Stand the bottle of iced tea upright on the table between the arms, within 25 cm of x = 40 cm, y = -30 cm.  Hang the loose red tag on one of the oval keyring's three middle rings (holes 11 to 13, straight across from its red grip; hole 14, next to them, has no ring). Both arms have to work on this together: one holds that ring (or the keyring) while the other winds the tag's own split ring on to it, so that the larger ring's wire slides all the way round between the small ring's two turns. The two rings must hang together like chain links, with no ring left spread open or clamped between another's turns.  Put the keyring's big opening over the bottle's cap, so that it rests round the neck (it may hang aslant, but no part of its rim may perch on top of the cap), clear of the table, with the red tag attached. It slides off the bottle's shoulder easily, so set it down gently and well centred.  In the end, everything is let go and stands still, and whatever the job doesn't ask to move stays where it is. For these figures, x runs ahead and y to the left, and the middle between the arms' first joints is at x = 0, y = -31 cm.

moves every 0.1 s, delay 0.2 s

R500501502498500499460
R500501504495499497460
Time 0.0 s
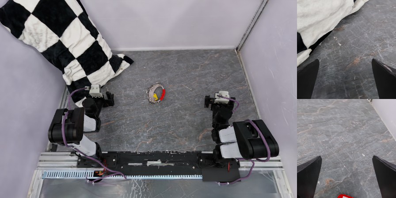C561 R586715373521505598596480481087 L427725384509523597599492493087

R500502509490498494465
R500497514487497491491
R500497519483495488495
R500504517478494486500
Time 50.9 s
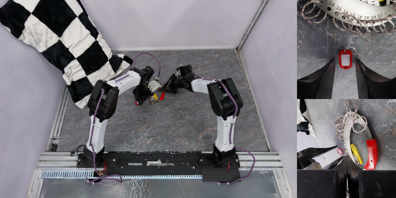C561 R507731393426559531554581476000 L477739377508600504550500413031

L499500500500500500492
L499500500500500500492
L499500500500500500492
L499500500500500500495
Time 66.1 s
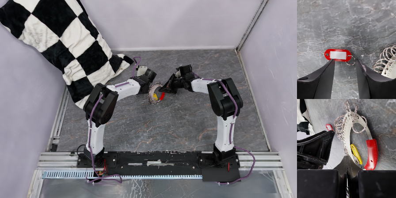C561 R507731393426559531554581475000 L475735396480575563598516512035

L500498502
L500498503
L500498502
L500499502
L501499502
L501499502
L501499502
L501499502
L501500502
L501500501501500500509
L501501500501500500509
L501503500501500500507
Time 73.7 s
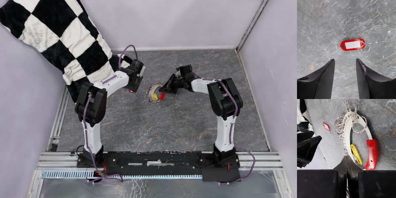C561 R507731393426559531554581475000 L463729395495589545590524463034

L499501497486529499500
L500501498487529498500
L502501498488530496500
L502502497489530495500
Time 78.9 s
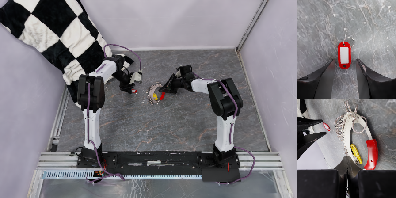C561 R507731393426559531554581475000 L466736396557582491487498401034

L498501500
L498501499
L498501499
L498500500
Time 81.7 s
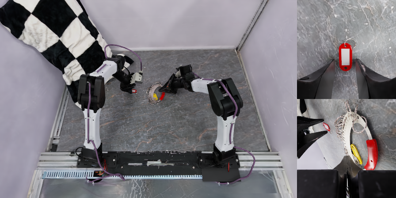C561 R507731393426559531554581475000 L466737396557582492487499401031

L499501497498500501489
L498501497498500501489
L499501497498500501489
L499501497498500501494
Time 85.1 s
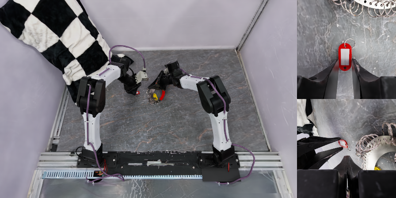C561 R490731399423558529554582479000 L471737392552585503523489403021

R489507502 L511468521513496495500
R489507502 L511468520513497495500
R492506500 L510469520513498495500
R494506499 L510469520513499495500
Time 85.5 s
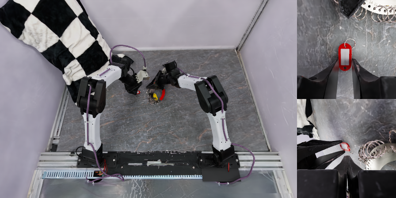C561 R488731400423558528554582479000 L471737393551586506528489405021

R496505499 L510469520513500495500
R497504500 L510469520513500495500
R497504500 L510470518512500496500
R496504500 L508476514509500496500
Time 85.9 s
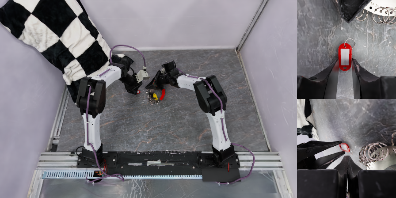C561 R487732400423558528554581479000 L472736394551585508529491405021

R497504499 L505486510505500498500
R498503499 L502495506
R499502499 L501500504
L500501502
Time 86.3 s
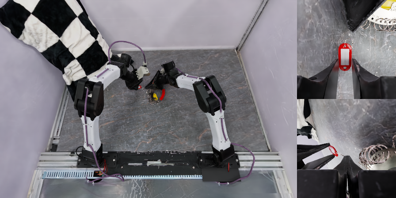C561 R486733400424559527555581479000 L474729397554583516529499404021

L500503500
L499505498
L499506497
L499506497
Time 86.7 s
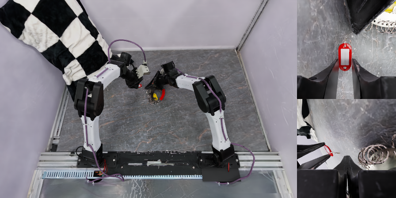C561 R486733399424559527555580478000 L474728399554582517529501404021

L499506497
L499506497
L499506497
L499505498
L499502498
L500501499
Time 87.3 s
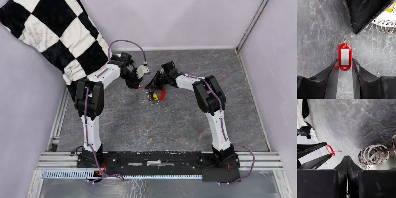C561 R486733399424559527555580479000 L474729398554582516529500404021

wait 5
R501498500501501502500 L501496500500498499500
R502495499501502503500 L502492499500495499500
R503490498503505507500 L503484497501489500500
R506486495505508510500 L505476496501484500500
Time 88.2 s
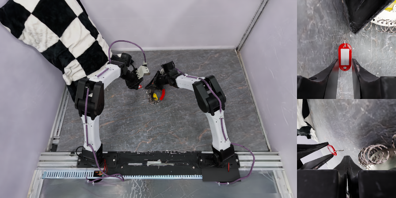C561 R486733400424559528555581478000 L474730398554583516530499405021

R507479494507510513500 L507468495503479500500
R506462500512512516500 L507461495504476500500
R502455505515514518500 L506461496505473500500
R499453508516515519500 L504466497505472500500
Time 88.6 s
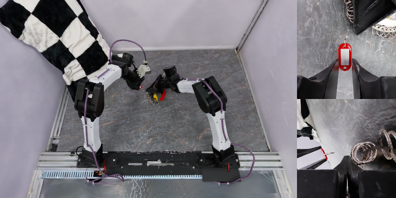C561 R487736396423555532549583474000 L476726396551584519542495409021

R495456510515514518500 L502476498504473501500
R492460509514511516500 L501482499504476501500
R492462508513509513500 L500484501504479501500
R493469507511507510500 L498485501505483500500
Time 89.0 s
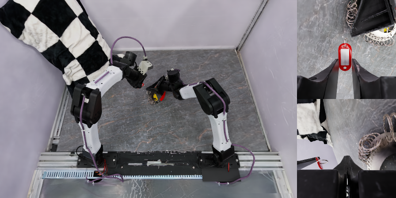C561 R488731397422542545534591475000 L479718393544584531561497421021

R494478506508505507500 L498484502506485500500
R497483504506504505500 L498485503506489500500
R498488502504503503500 L498486504507493500500
R498491502504502503500 L499488504506496499500
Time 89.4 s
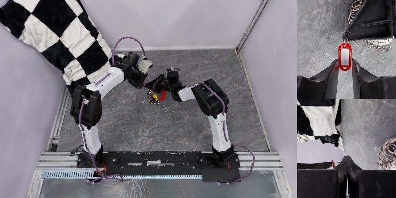C561 R485725399421532552526595480000 L479717392538585536572497431021

R498492501503501502500 L498489504506497499500
R498492500503501502500 L499489504506498499500
R499494500503501502500 L499489503506498499500
R499494500503501501500 L500491504505499500500
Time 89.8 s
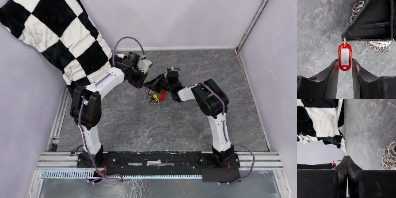C561 R484724400421531554524595480000 L479717393536585538575498433021

R499494500503501501500 L501496502
R499495500
R500496500 L500503500
R501498499 L499503499
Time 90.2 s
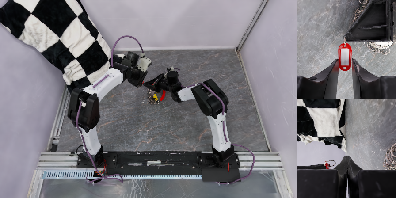C561 R484723400421530554523595481000 L479713394536583543576501434021

R501499499 L499503499
R502500499 L499503499
R501500498 L499503499
R501501498 L499503499
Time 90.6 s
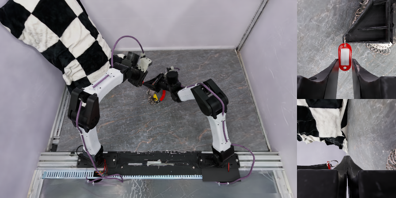C561 R484723401422528555522596483000 L479713394536582543576501435021

L499503499
L499503499
R500498500 L499503499
R500498500 L499503499
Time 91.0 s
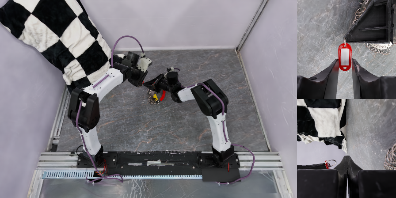C561 R484723400422529555523596482000 L479713394536583543576501434021

R500498500 L499503499
R500498500 L500503499
R500498500 L500503499
R500498500 L500503499
R500498500 L500503499
R500498500 L500503499
R500498500 L501504499
L501506499
L502508499
L503508499
L503507500
L504506502
L504504504
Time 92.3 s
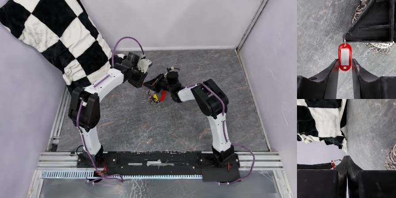C561 R484723400422529555523596482000 L479716393535584542576501434021

L503502506
L503501507503500498500
L502500508503500498500
L501500508503500498500
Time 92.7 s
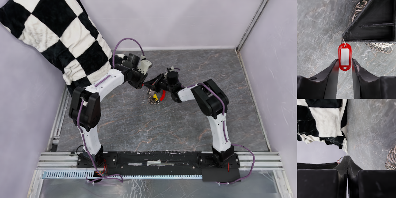C561 R484723400422529555523596483000 L478717392535585540576500434021

L501500508503500498500
L501499508503501498500
L500499508502501498500
L500499508502501498500
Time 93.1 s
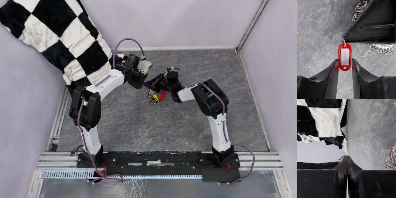C561 R484723400422529555523596482000 L479718393535584541576500434021

L501498508503500498500
L502496507503500498500
L502495507503501498500
L502495507503501498500
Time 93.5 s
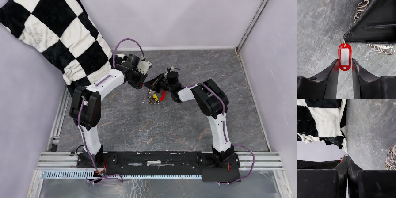C561 R484723400422529555523596482000 L478719393535585540576500434021

L502495507503501498500
L502496506503500498500
L501497504
L501498502
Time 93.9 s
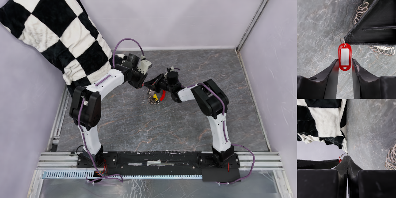C561 R484723400422529555523596482000 L478719394536584541575500434021

hold
hold
hold
hold
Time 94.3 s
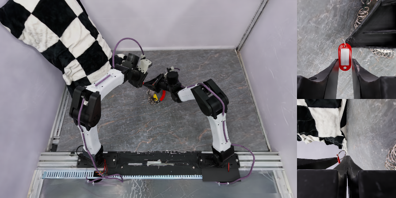C561 R484723400422529555523596482000 L479718395537583543575501434021

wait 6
R502499499
R504499498
R506498496
R508498495
R508498496
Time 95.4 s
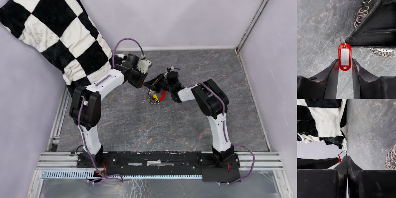C561 R484723400422529555523596482000 L479718395537583542575500434021

R508497497
R508497497
R507498498
R505498499
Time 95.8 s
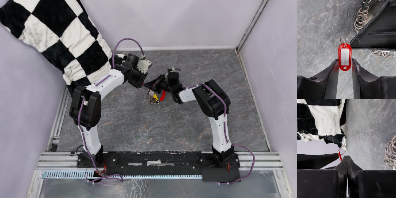C561 R485722398422530555523595482000 L479718395537583542575500434021

R504498500
R504499500
R504498501
R503498501
